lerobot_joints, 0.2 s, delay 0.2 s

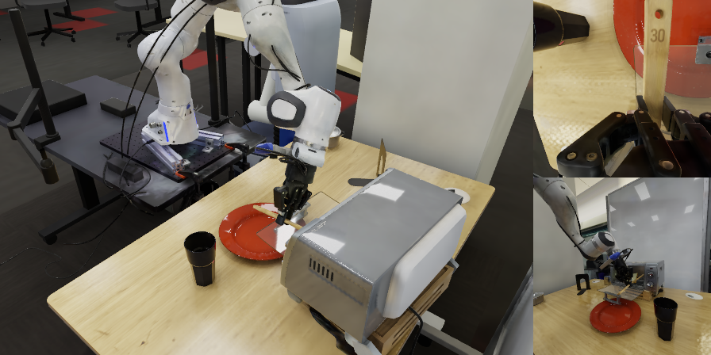R joints 14 40 -29 -106 -15 143 14, 618 -224 131, -5 -46 -89, 17 87 -46, 21. Camera 1080 -918 808, -50 67 -55, 80 59 -1
{"j1.pos": 13.8, "j2.pos": 39.7, "j3.pos": -29.1, "j4.pos": -105.9, "j5.pos": -15.4, "j6.pos": 143.0, "j7.pos": 13.9, "grip.pos": 24}

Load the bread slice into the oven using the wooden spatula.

{"j1.pos": 2.2, "j2.pos": 20.1, "j3.pos": -20.0, "j4.pos": -132.7, "j5.pos": -5.7, "j6.pos": 155.7, "j7.pos": -2.9, "grip.pos": 0}
